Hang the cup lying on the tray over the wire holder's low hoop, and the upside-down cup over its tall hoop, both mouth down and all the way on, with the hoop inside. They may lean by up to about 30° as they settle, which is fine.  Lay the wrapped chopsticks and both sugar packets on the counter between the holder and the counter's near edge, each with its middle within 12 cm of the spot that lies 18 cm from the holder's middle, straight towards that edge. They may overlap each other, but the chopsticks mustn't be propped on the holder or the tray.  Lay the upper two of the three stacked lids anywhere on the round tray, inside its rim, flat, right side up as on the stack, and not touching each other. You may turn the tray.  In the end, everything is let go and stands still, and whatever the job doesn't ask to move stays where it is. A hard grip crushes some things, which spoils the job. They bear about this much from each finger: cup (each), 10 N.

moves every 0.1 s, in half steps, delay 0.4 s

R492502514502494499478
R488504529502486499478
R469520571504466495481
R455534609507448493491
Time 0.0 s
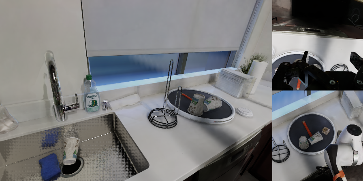C524 R651533359483598503420487442085e667471238

R449558636508436490500
R449578648506430487500
R453594650505426485500
R456602648505426485500
R457610650505422485500
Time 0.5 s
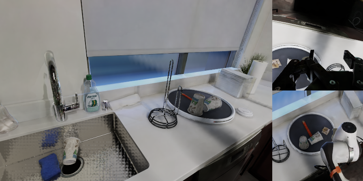C524 R644537369483599504433492426063e666468248

R453614650504420488500
R450614650503420489500
R450614650503422489500
R453614650504424488500
R451612651504424488500
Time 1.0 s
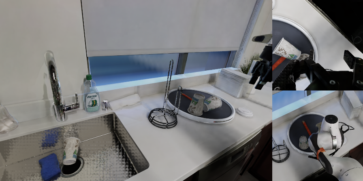C524 R634557393490599502473499404063e657462276

R451608651501426487500
R449604652501426487500
R456580629500440493500
R467562606500454496500
R483534570500472500500
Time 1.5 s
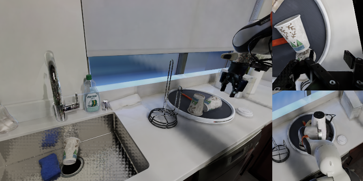C524 R625577415496600500521501402063e636466303

R492510543499484503500
R495494522499492506500
R495488510499496506500
R493490504497498507500
R494494502497498507500
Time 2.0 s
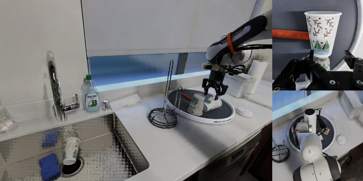C524 R619590432503600500547499412063e623477320

R494496502499498506500
hold
hold
hold
hold
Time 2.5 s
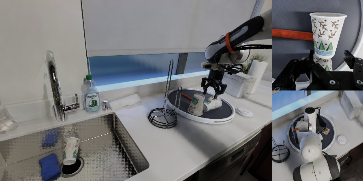C524 R619589433501600500548500412063e623478322

R501510502
R500520504500502500500
R500546504
R502568506
R503572508
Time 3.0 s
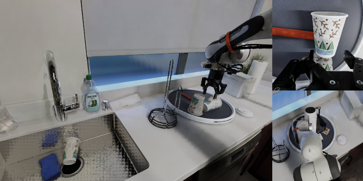C524 R618589433500600500548500412063e623479322

R504568510
R505550508
R505534508
R505522508
R503518508
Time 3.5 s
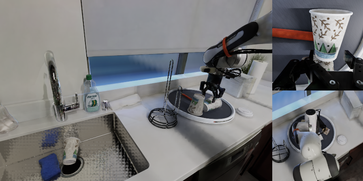C524 R618598433499600498547498412063e622481325

R503518508
R502522506
R503528505
R504534507
R504530507
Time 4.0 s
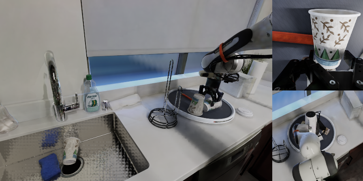C524 R618602433500600498547498412063e621484327

R505522504
R505516504
R505516504
R505502504
R505488504
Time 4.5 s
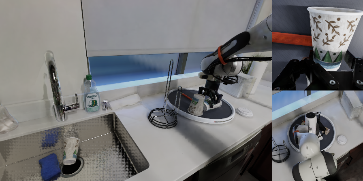C524 R618605433499600498547498412064e621485328

R504482502
R506478501
R506466501
R504456500
R506436498
R508422495
R511416491
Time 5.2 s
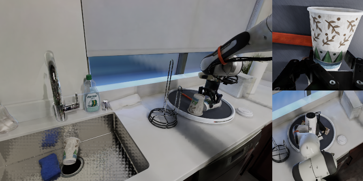C524 R618605434499600499547499412064e621484328

R512414490
R513430487498502494500
R513446487497504492500
R513466487497504492500
R514480489497504492500
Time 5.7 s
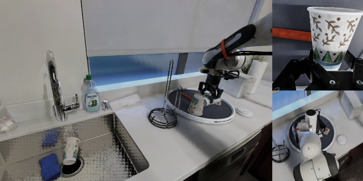C524 R617595435497600500548502412064e623481325

R514486489499504491500
R515488490499504491500
R515488490499504491500
R515488490499504491500
R511488491498504494500
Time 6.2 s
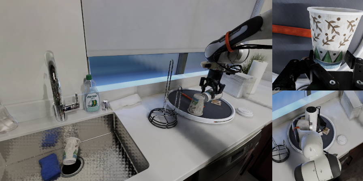C524 R616589435496600500549502413064e624479323

R504488491
R500492493
R498496494
R500502496
R502504496
R502504496
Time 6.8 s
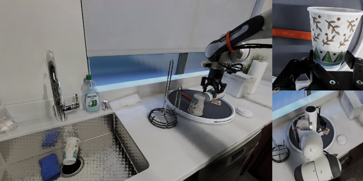C524 R618588434500600500547500412064e624479323

hold
hold
hold
hold
hold
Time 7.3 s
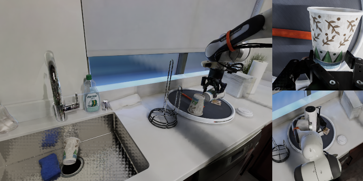C524 R618588434500600499547499412064e624478322

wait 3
R496488500
R492472498
R483434492
R473400484501502502500
R465370475506510513500
R460350471508518524500
R463358467513526539500
R462374462515534554500
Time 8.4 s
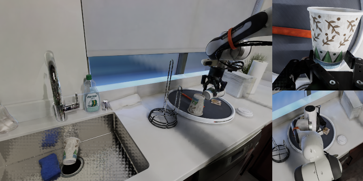C524 R617582433500600501548501412064e626475319

R461396461516536563500
R462412465517538565500
R463420467514538567500
R460422471512536568500
R459422472510534569500
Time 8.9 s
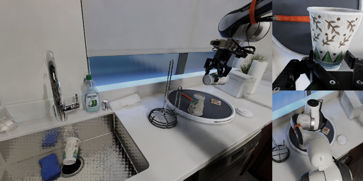C524 R608555430475596513530521407064e636466304

R457420473510532569500
R453422475510528569500
R451422474510526569500
R444428474508522568500
R439434475508522568500
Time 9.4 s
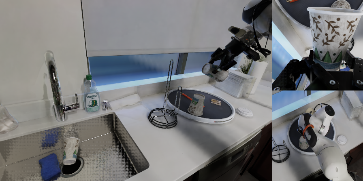C524 R601542425445579527499532405064e645462292

R437444478507518567500
R436452481506516565500
R441464485504514559500
R443472489505512556500
R445480492505508553500
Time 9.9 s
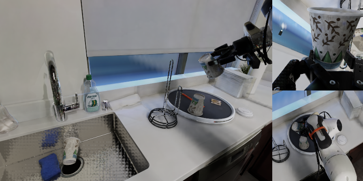C524 R590530420421548539471527408064e651460284

R450486496506506551500
R457492503505504546500
R463500512506504543500
R464508518506504536500
R463514521506506529500
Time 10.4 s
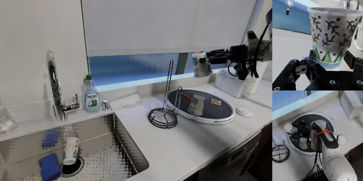C524 R577527414412517544457511410064e651460284

R462518522508506521500
R459520521509504514500
R460518523510504508500
R463518523509504504500
R471510525509504504500
